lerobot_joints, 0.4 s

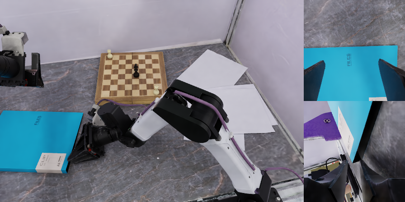R joints 48 133 70 35 -36 72, 257 176 30, 4 93 -38, -2 -38 -93, 22. L joints 1 108 95 -38 10 12, 480 287 169, 62 -17 -77, -26 -97 1, 87. Camera -116 14 717, 62 -15 -77, -22 -98 1
{"right_j1.pos": 48.3, "right_j2.pos": 133.0, "right_j3.pos": 70.1, "right_j4.pos": 34.7, "right_j5.pos": -35.6, "right_j6.pos": 72.3, "right_grip.pos": 24, "left_j1.pos": 0.5, "left_j2.pos": 107.9, "left_j3.pos": 94.9, "left_j4.pos": -38.0, "left_j5.pos": 9.6, "left_j6.pos": 11.9, "left_grip.pos": 97}

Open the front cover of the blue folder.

{"right_j1.pos": 48.9, "right_j2.pos": 134.7, "right_j3.pos": 72.7, "right_j4.pos": 32.4, "right_j5.pos": -35.6, "right_j6.pos": 71.9, "right_grip.pos": 23, "left_j1.pos": -10.2, "left_j2.pos": 90.9, "left_j3.pos": 90.1, "left_j4.pos": -42.4, "left_j5.pos": -7.6, "left_j6.pos": -3.3, "left_grip.pos": 87}
